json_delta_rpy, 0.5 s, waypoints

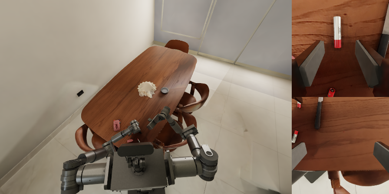R 430 -97 179, 26 29 -92, 74 -67 0, 79. L 421 101 47, 13 15 -98, 74 -67 -1, 34. Camera -106 -49 1295, 62 -2 -78, -6 -100 -3

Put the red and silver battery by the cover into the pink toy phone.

{"right": {"position": {"x": -2.3, "y": 2.3, "z": -2.0}, "rotation": {"roll": -0.2, "pitch": -0.1, "yaw": 0.6}, "grip": 1.00}, "left": {"position": {"x": -2.3, "y": 1.1, "z": -32.5}, "rotation": {"roll": -0.4, "pitch": 0.1, "yaw": 0.6}, "grip": 0.39}}
